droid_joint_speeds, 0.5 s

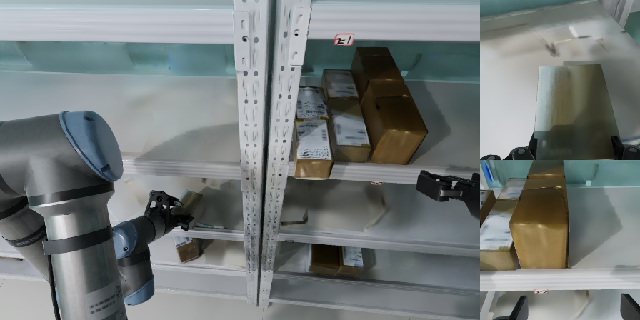R joints -73 -56 -140 -20 77 9, 448 -368 104, 82 1 -57, 2 -100 0, 87. L joints -71 -139 -140 48 67 25, 549 235 -298, 69 -18 -70, -26 -97 0, 63. Camera 76 -43 530, 66 10 -75, 13 -99 -3

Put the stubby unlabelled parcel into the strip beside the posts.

[0.00, 0.00, 0.00, 0.00, 0.00, 0.00, 0.00, 0.04, 0.18, -0.11, -0.10, -0.02, 0.04, 0.73]
